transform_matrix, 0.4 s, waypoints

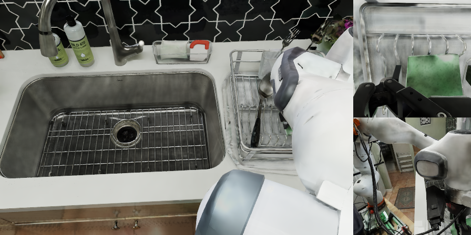R 123 -555 77, -1 0 -100, 76 65 -1, 88. Camera 129 -10 764, 36 -40 -84, -75 -66 -1
matrix: -0.648 0.762 -0.009 0.123 0.762 0.648 -0.001 -0.555 0.005 -0.008 -1.000 0.077; gripper: 0.088

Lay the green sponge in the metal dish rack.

matrix: -0.646 0.760 0.078 0.117 0.754 0.650 -0.094 -0.547 -0.122 -0.002 -0.992 0.205
